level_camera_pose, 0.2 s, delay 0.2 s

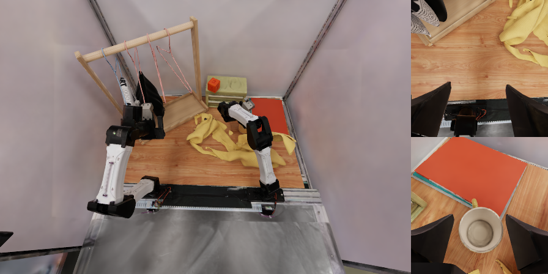R 269 829 637, 86 32 39, 42 -1 -91, 87. L -250 661 416, 12 75 65, 99 -11 -6, 87. Camera 954, -1 86 51, 100 1 0
R567707409586532539542499409087 L438665354512575565599489494087

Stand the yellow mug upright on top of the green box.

L432665349504580560600498496088
